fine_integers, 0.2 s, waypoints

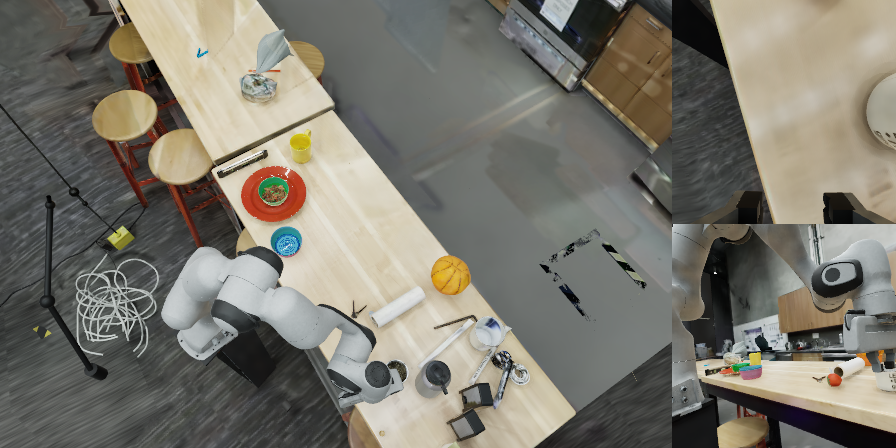R 126 -572 88, -6 -2 -100, 83 -55 -4, 33. Camera -101 -624 1684, 35 29 -89, 64 -77 0
12571,-57182,8836,-27617,-14806,1007,3271

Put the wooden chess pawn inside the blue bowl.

11112,-60264,8628,-27644,-14813,664,3345
